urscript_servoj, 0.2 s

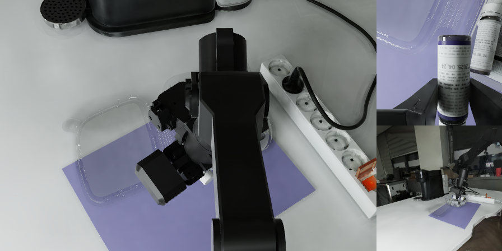R joints -10 127 105 -55 -11 -37, 480 -48 100, 25 15 -96, 49 -87 -1, 21. Camera 150 16 749, 51 -9 -85, -17 -99 0
servoj([-0.1666, 2.2235, 1.8311, -0.9547, -0.1906, -0.6536])
rq_move(193)

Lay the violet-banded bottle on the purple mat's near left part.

servoj([-0.1058, 2.1081, 1.6287, -0.9254, -0.1288, -0.5950])
rq_move(211)
